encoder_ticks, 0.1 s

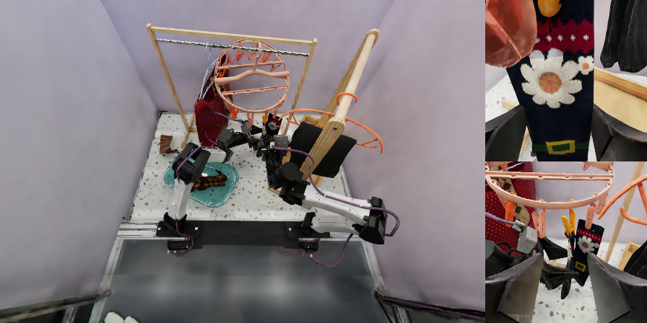R joints 63 63 48 33 58 -17, 271 -94 380, 98 8 16, 8 -100 3, 52. L joints -32 128 75 70 43 -11, 419 -103 203, 22 -95 21, -97 -23 -1, 69. Camera -169 8 973, 49 0 -87, 1 -100 1
2768,2759,2591,2424,2703,1856,52,1679,3504,2898,2845,2543,1926,69

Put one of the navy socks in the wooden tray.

2760,2761,2591,2421,2690,1864,52,1682,3500,2889,2829,2541,1926,28
